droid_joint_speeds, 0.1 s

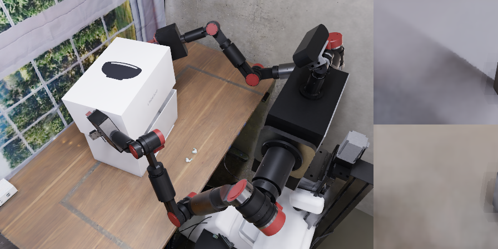R joints 156 -102 -81 -64 17 69 68, 692 -103 372, 79 48 -38, -38 -11 -92, 63. L joints -120 -90 105 -118 -7 78 -107, 632 310 351, 89 -27 -36, 40 11 91, 62. Camera -28 759 1190, 34 -55 -76, -85 -52 0

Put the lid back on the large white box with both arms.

[-0.11, 0.01, -0.01, -0.02, 0.04, -0.07, -0.05, 0.11, 0.13, 0.01, -0.01, 0.00, 0.00, -0.13, 0.04, 0.12]
